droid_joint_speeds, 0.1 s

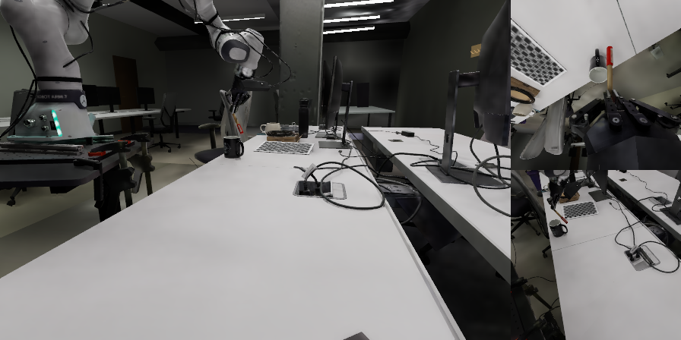R joints -6 44 39 -103 3 135 -100, 518 385 228, -27 38 -88, -83 -56 2, 10. Camera 507 -928 288, 8 96 -25, 100 -8 -1

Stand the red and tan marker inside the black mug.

[0.00, 0.08, 0.08, 0.03, 0.04, 0.03, 0.02, 1.00]
